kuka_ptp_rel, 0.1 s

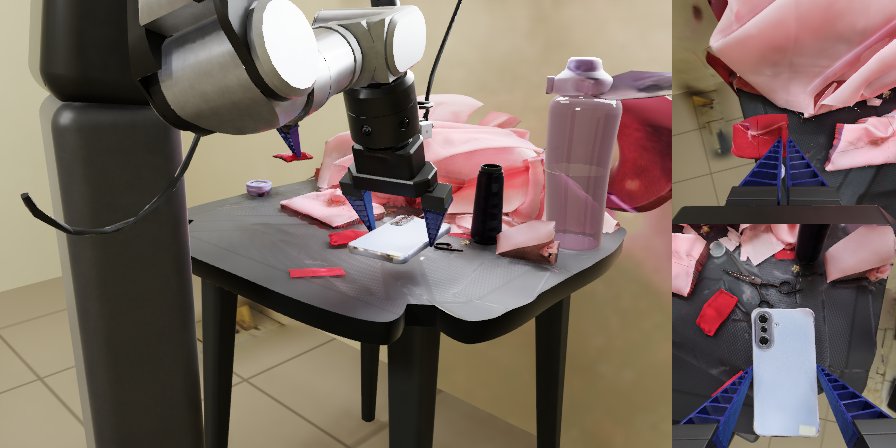R joints -2 -23 25 -121 -16 80 -85, 297 -138 66, 37 21 -91, 47 -88 -1, 90. L joints -8 32 7 -101 31 78 87, 392 371 91, 42 0 -91, 0 -100 0, 8. Camera -194 -793 330, 48 82 -29, 86 -51 0

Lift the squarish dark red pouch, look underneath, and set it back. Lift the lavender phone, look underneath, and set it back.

R: PTP_REL {A1 -2.59, A2 -1.25, A3 -2.34, A4 4.92, A5 -3.44, A6 -2.13, A7 -2.62}
R: GRIP(69.8)
L: PTP_REL {A1 -0.03, A2 -2.02, A3 -1.96, A4 1.11, A5 -2.59, A6 -1.72, A7 -0.98}
L: GRIP(0.0)
